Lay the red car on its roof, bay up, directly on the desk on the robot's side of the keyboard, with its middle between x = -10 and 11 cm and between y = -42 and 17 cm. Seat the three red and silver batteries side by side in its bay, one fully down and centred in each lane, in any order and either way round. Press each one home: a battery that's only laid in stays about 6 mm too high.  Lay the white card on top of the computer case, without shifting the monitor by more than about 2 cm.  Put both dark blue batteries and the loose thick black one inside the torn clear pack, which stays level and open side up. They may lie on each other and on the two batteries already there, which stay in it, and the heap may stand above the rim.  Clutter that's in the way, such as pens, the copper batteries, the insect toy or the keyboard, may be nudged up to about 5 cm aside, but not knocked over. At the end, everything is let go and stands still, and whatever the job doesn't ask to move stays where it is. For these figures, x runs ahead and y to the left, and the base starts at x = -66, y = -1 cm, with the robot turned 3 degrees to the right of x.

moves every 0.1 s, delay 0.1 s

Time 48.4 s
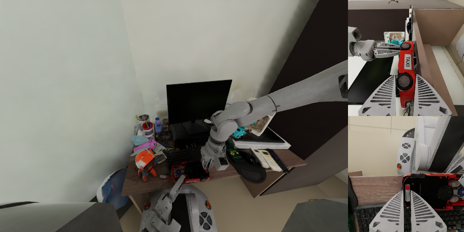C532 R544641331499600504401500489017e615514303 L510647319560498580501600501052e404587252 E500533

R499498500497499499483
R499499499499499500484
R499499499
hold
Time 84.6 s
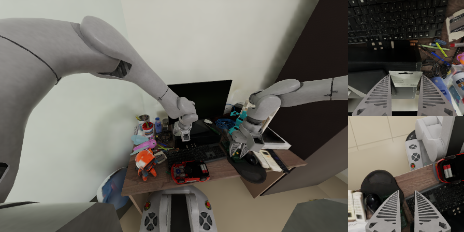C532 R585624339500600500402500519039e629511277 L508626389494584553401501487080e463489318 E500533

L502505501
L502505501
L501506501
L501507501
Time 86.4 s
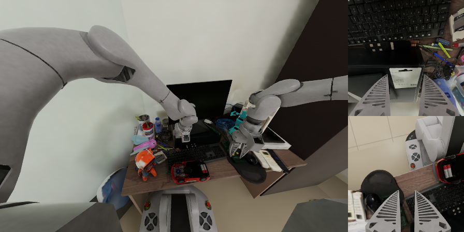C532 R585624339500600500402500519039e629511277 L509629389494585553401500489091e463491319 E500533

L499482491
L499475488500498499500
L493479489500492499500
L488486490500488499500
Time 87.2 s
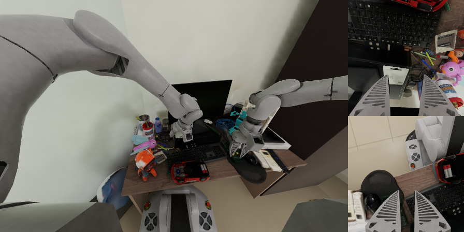C532 R585624339500600500402500519039e629511277 L500622380482587546408501462091e461487318 E500533

L481503491498480498500
L481504492498479498500
L481504491498479498500
L481504491498480498500
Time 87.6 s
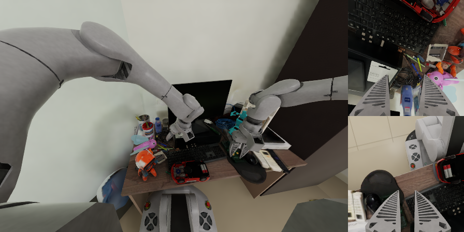C532 R585624339500600500402500519039e629511277 L493623376472589537422502437091e461491319 E500533

L481504491498480498500
L480504491498479498500
L481506492498479498500e503505501
L482507494498480498500e506506501
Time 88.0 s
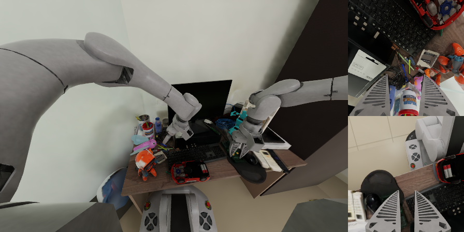C532 R585624339500600500402500519039e629511277 L485626371466591524443501418091e460494321 E500533

L485508500500480499460
L486511502501480500460
L488516501501480500460
L489518502501480500474
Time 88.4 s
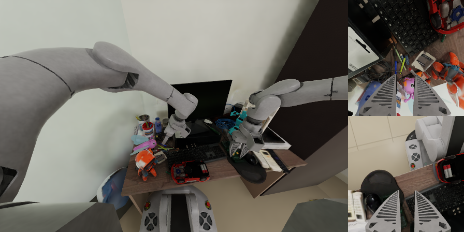C532 R585624339500600500402500519039e629511277 L479630372461591515467502406040e463500321 E500533

L490519502501479500482
L490519502501479499500e518521499
L490519502501480499500e519521497
L491515507502482500500
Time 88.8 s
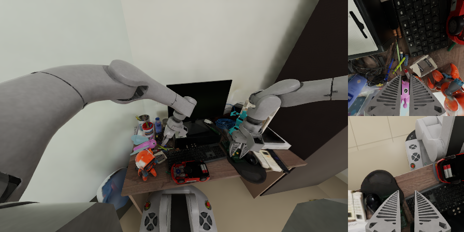C532 R585624339500600500402500519039e629511277 L475637373459591505495503400021e468508322 E500533

L494511503501488500500
L495510500501490500500
L494509500501489501500
L495509500500490500500e516513495
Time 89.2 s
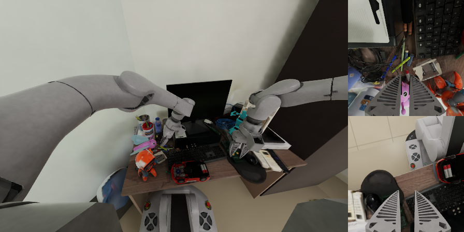C532 R585624339500600500402500519039e629511277 L472641374459591500512505401021e473515321 E500533

L497508500500492500500
L500504504501495500500
L499505501501495500500
L497505501501495500500
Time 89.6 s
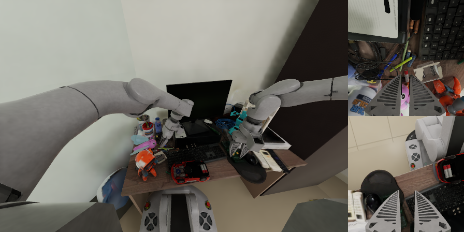C532 R585624339500600500402500519039e629511277 L471643374459591496521505402021e477519319 E500533

L496505501500494500500
L497504501500495500500
L500502501
hold
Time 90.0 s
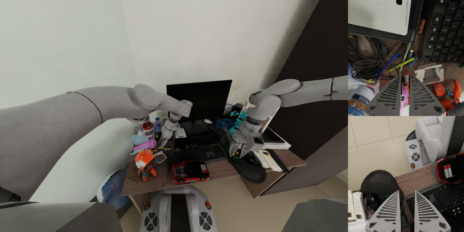C532 R585624339500600500402500519039e629511277 L470645374459591494526505404021e478522319 E500533

hold
hold
L498502500
L496503500500499500500
L496505499500498500500
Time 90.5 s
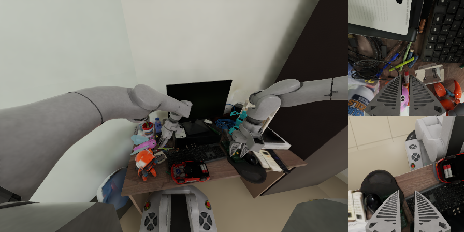C532 R585624339500600500402500519039e629511277 L469645374459591494526506404021e478523319 E500533

L498503499
L498503499
L496503500500498500500
L496505499e504504498
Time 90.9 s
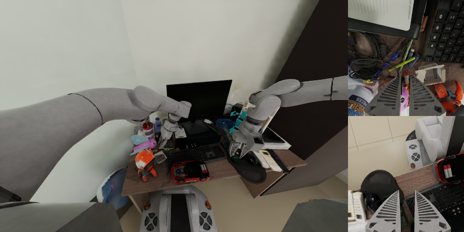C532 R585624339500600500402500519039e629511277 L468647374460591493528506404021e478524319 E500533

L497503499
L500502501
L498503501501499500500
L497504499
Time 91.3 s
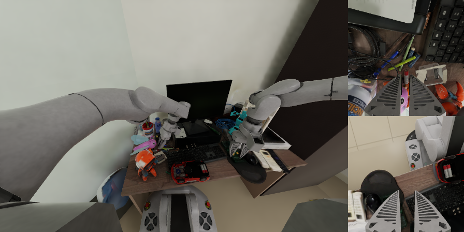C532 R585624339500600500402500519039e629511277 L467648374459591493529506405021e479525318 E500533

L498503498
L498503498499498500500e504505498
L498504498e504506497
L499506499
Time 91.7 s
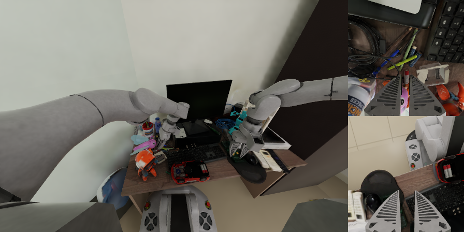C532 R585624339500600500402500519039e629511277 L466649374459591492531506405021e479526318 E500533

L498506499
L497506500
L498506499
L498506499
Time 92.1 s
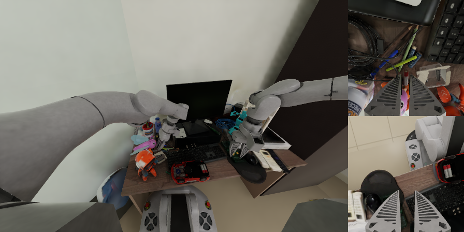C532 R585624339500600500402500519039e629511277 L465651373459591492531506405021e479528318 E500533

L497506499
L498505499
L500505499
L500506499
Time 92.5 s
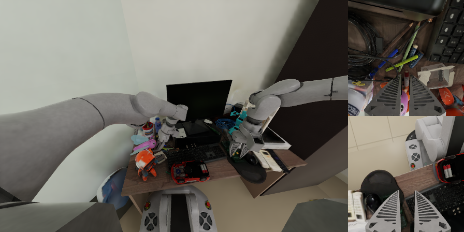C532 R585624339500600500402500519039e629511277 L464653373459591492531506405021e478529318 E500533

L500505499
L499504499
L498505500
L499504500
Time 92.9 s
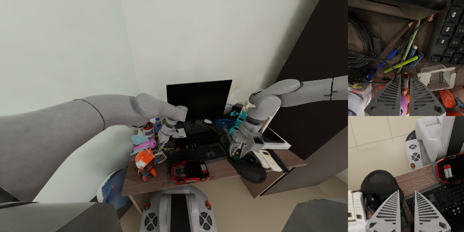C532 R585624339500600500402500519039e629511277 L463655373459591492531506405021e478530318 E500533

L500502500
hold
hold
hold
L501500500500500500479
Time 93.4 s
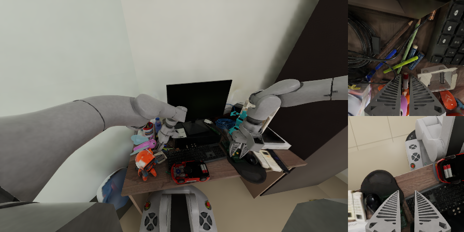C532 R585624339500600500402500519039e629511277 L463655373459591492531506405021e478530318 E500533

L501500500500500500479
L500500500500500500488
L500500500500500500488
L500500500500500500488
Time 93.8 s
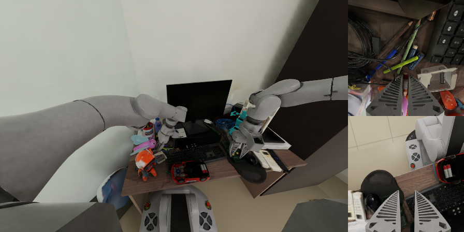C532 R585624339500600500402500519039e629511277 L463655373459591492531506405012e478530318 E500533

L502495501
L504490502
L512485501
L518483500
L522476498
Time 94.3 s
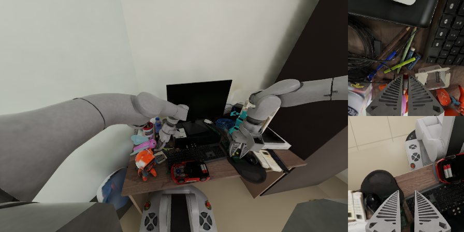C532 R585624339500600500402500519039e629511277 L468651372460591491531505405012e480527317 E500533

L525470495
L526473489500506500490
L525479486500513499490
L521484485499517499490
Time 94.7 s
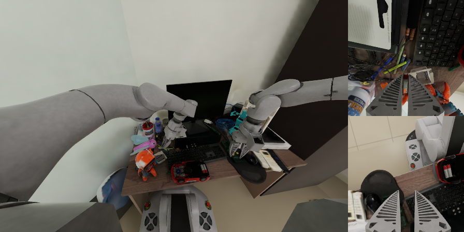C532 R585624339500600500402500519039e629511277 L479642368460592495522504403012e482518317 E500533

L519487485499518500490
L521489483499519499490
L522490482498520499490
L521491483498520499490
